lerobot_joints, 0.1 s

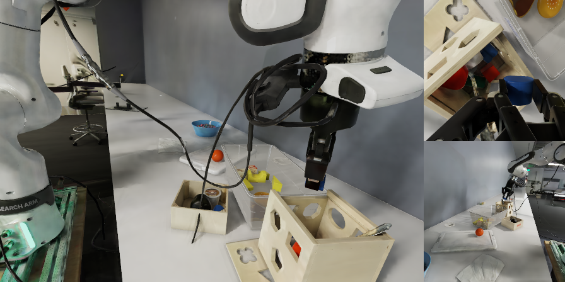R joints -36 16 -8 -96 22 116 3, 529 -407 200, 26 15 -95, 78 55 30, 34. Camera 207 -627 374, 43 84 -33, 90 -44 5
{"j1.pos": -35.8, "j2.pos": 16.5, "j3.pos": -8.5, "j4.pos": -96.3, "j5.pos": 22.2, "j6.pos": 116.1, "j7.pos": 2.6, "grip.pos": 39}

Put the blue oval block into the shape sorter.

{"j1.pos": -37.2, "j2.pos": 18.3, "j3.pos": -9.0, "j4.pos": -92.4, "j5.pos": 24.0, "j6.pos": 114.4, "j7.pos": 3.8, "grip.pos": 0}
